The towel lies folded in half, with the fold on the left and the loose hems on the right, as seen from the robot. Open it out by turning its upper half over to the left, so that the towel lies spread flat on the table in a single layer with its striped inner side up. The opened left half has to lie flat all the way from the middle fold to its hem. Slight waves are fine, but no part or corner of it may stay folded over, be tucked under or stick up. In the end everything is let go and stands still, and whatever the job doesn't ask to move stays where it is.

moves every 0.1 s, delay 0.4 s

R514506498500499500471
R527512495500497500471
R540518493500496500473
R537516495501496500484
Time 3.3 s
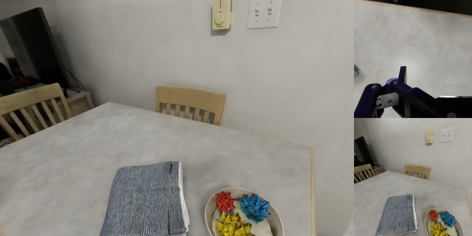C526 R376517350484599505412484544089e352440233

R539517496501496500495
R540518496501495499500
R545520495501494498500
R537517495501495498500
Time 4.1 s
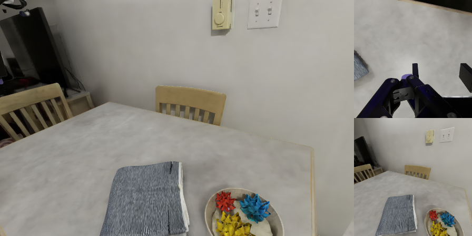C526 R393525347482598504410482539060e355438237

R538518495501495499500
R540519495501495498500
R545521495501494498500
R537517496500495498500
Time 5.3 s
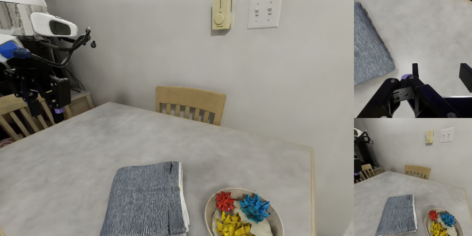C526 R424543341480598503406480527060e366435251

R540519497500494499500
R542521498500494499500
R545523498501493499500
R538519499501495499500
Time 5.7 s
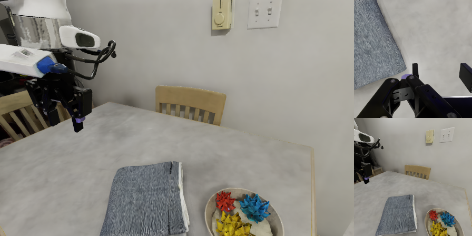C526 R433548339480598503405480524060e370435257

R538521500501495500500
R539522500501495500500
R542525500502494500500
R536520501502495500500
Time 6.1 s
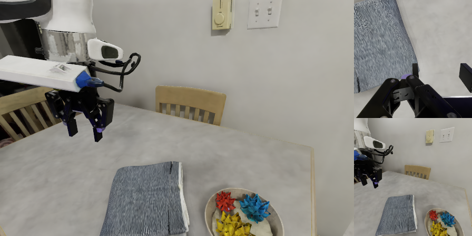C526 R445555336481598501403481518060e376436265

R537523501502495500500
R538524501502494500500
R542527500502494500500
R536522500502495500500
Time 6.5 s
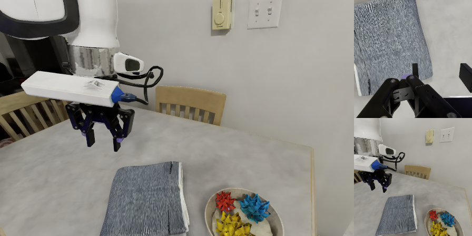C526 R453561335480598500403481514060e382438271

R537524500502495500500
R538526501502494500500
R542529500502493500500
R535524501502495500500
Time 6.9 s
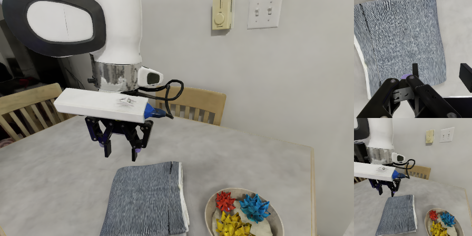C526 R462568333480598500402480509060e388441279

R536527501502494500500
R537529502502494500500
R538530502502493500500
R533526503502494500500
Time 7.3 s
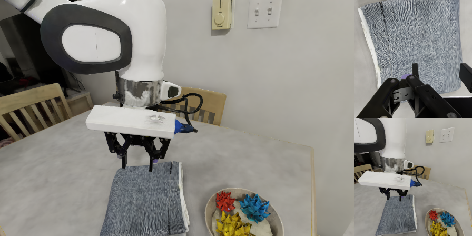C526 R471575332479598499402479504060e395446285

R530525503502496500500
R526522505502498499500
R524519505503499499500
R521516505503499499500
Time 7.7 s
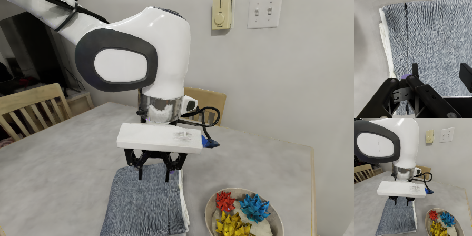C526 R479583330478598498402478498060e402451291

R519513505503499499500
R517510505
R515508505
R513507506
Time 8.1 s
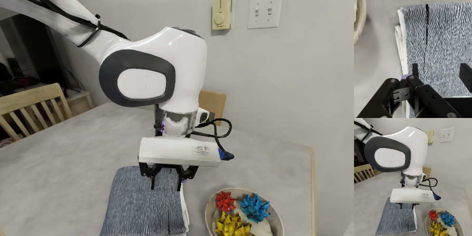C526 R486591329478598497402478497060e408457294

R513507505
R513507505
R511506505
R509504505
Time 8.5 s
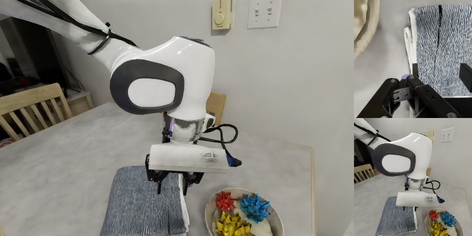C526 R489594328478598497402478496060e411460296

R507502506
R506500506
R506500506
R505500504
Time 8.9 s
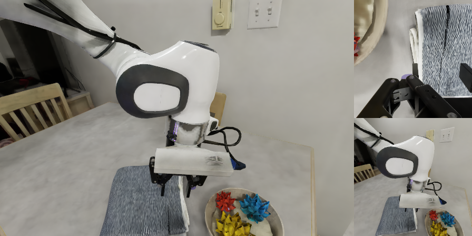C526 R490595328478598497402478496060e412462296

R503500502
hold
hold
hold
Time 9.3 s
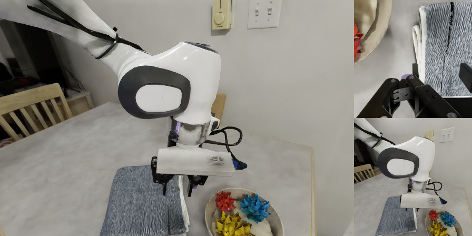C526 R491595329479598498402479496060e413462296

hold
hold
hold
hold
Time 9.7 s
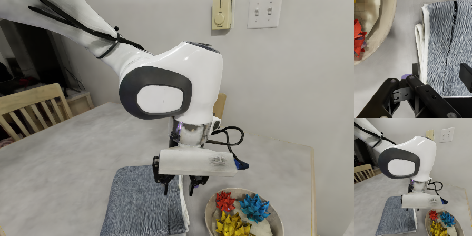C526 R492596330479598499402479495060e413462296

R499502502
R499504504500499500500
R498505504
R498506506
R498507506499498500500
R499506506
R499506506
R499506506499498500500
R499505505
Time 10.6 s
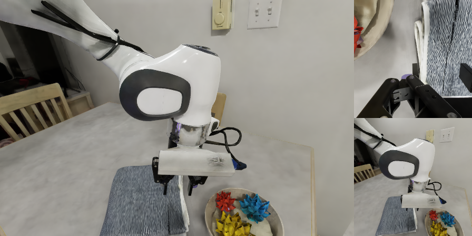C526 R491597331479598499402479494060e414463296

R500506504
R500508502
R500507501
R500508500
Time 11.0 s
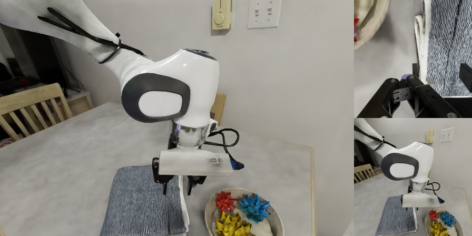C526 R491599333479598499403479493060e414464297

R500509501
R500507501
R500508501
R501508501
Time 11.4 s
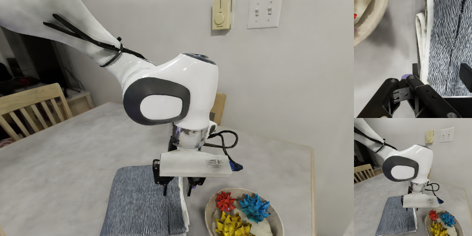C526 R491601333479598498403479493060e415466298

R501507501
R501508501
R501509501
R501509501
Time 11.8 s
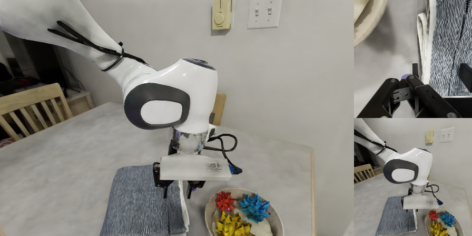C526 R491603333479598498403479493060e415467299

R501511501
R501513501
R501514501
R501516501
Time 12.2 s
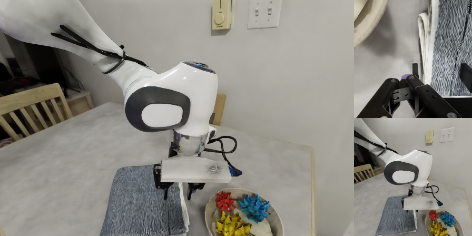C526 R491605333479598498403479493060e416468299

R500500500
hold
hold
hold
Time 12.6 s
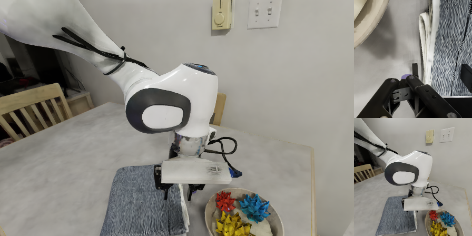C526 R491605333478598498403478492060e416468299

R499503499
R499506499
R499506499
R499506499
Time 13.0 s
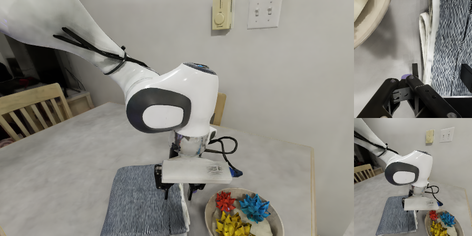C526 R491605334479598498403479492060e416468299

R499506499
R499506499
R499506499
R499506499
R499506499
R499506499
R499507499500500500460
R499508499500500500460
R499508499500500500460
R499509497499500500460
R495511496499500501463
R495511496499500501466
R495511496499500501466
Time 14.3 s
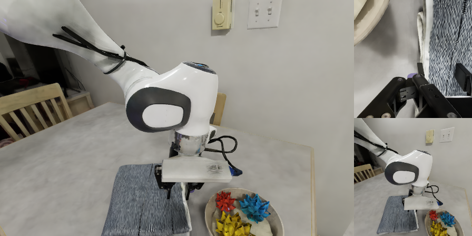C526 R492604334480598499402480492037e416468299

R495511496499500501466
R495511496
R495511496
R495511496
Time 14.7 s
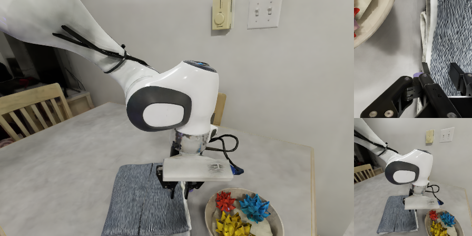C526 R492604334480598499402480492034e416468299

R495511496
R494501496499500499490
R493491496498500497490
R490477495499500493490
R486463494499501488490
R478453492499502483490
R469445490499503479490
R460446489500504477490
R452449487501505477490
R448454487502505477490
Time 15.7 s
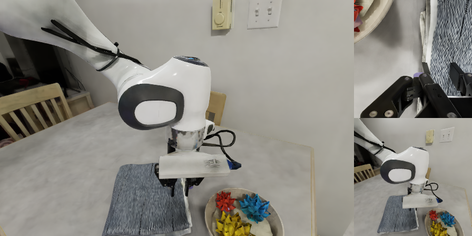C526 R493601335487599500401487492034e412464298

R446458487502505478490
R448463488503505480490
R454473491504505486490
R459477493505505489490
